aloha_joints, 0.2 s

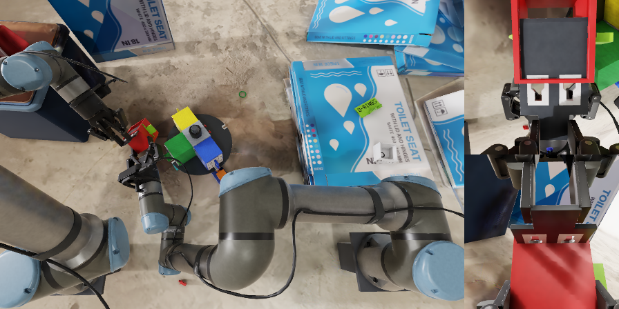R joints -1 -170 -65 29 21 1, 394 321 162, 95 30 -13, 33 -86 40, 73. L joints -71 -109 -115 -89 73 15, 372 348 237, -49 -51 -70, 32 -86 40, 29. Camera 75 7 945, 33 -1 -94, -1 -100 1
[-1.235, -1.902, -2.008, -1.560, 1.268, 0.255, 0.34, -0.011, -2.973, -1.132, 0.501, 0.359, 0.018, 0.84]

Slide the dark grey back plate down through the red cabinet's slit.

[-1.237, -1.912, -2.002, -1.557, 1.267, 0.254, 0.00, -0.011, -2.973, -1.132, 0.501, 0.359, 0.018, 0.37]
